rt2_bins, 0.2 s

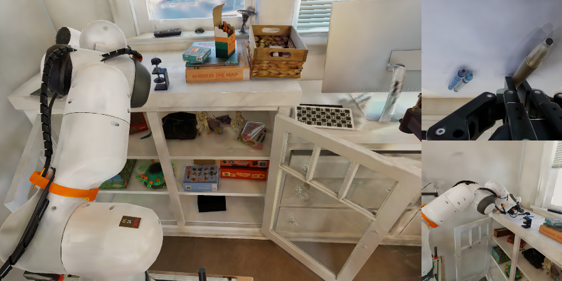R 865 313 405, 78 -5 -62, 6 100 0, 10. Camera -186 -253 853, 76 12 -64, 10 -99 -7

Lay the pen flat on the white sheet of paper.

0 128 128 128 128 128 128 254
